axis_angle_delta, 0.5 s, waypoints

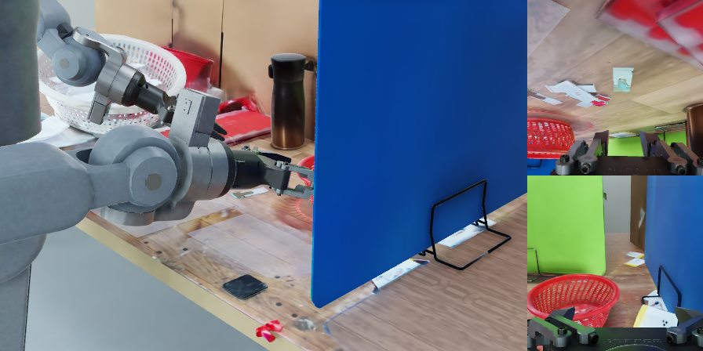R 417 -215 136, 95 14 -27, 14 -99 -1, 103. L 481 174 70, 71 -53 -47, 61 80 1, 34. Camera -112 -908 483, 50 78 -38, 84 -54 -1

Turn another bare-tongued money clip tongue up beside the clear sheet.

left position: -0.1 -0.2 0.0; rotation: -0.70 0.55 0.45 24.5; gripper: 3.5
